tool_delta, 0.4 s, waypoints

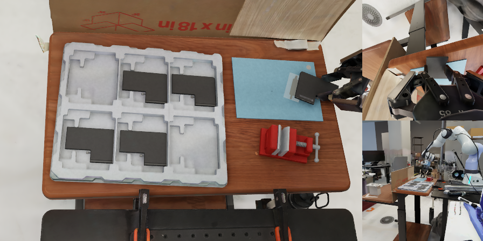R 451 828 461, -50 85 16, -30 1 -96, 43. Camera 851, 15 91 40, 99 -16 0

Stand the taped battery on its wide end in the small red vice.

R445528440500551495460
